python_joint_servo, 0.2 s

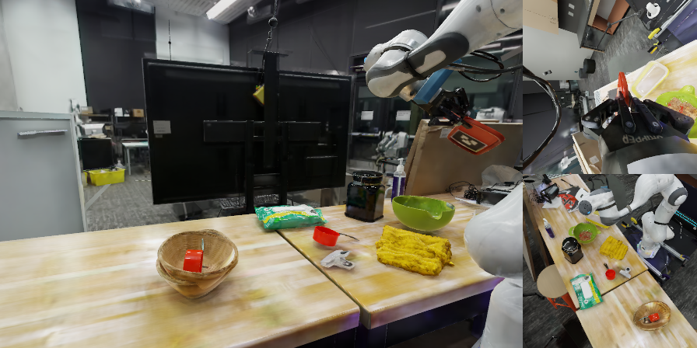R joints -25 -19 1 -115 -50 73 13, 236 -347 363, -63 -53 -56, 33 47 -82, 12. Camera -55 590 352, 80 -57 -19, -58 -82 1
arm.servo_j([-0.436, -0.325, 0.015, -2.006, -0.876, 1.278, 0.219])
arm.gripper.move(0.012)

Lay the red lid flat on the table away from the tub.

arm.servo_j([-0.284, -0.340, 0.042, -2.159, -0.959, 1.557, 0.298])
arm.gripper.move(0.000)
